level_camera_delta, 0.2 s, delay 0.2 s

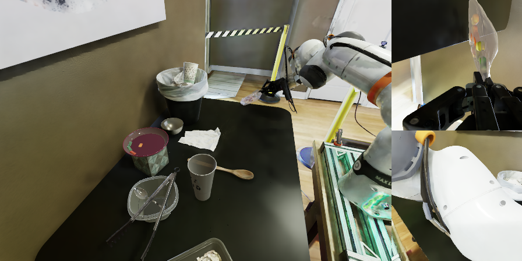R 419 566 1177, -82 51 27, -49 -86 15, 6. Camera 645, -1 60 80, 100 2 0

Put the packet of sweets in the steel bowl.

R454473456502495488494
